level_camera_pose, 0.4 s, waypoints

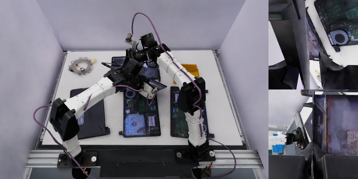R -83 690 551, -91 40 -1, 33 77 55, 2. L 1 743 512, 47 78 41, -42 61 -68, 38. Camera 950, -2 85 53, 100 3 0
R479673388409540499533577555002 L500686378547578541458561432038

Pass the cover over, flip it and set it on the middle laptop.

R479675388409542498534577554000
